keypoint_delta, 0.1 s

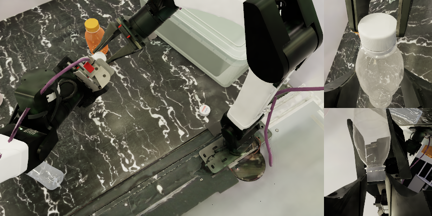R -131 496 396, -76 53 -37, 63 47 -62, 29. L -190 555 394, 33 26 91, 67 61 -42, 56. Camera 705, 0 88 47, 100 0 0

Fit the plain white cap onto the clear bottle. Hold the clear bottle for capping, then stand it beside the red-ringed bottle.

R499502502490494510508508493 L501500501494490504508502495
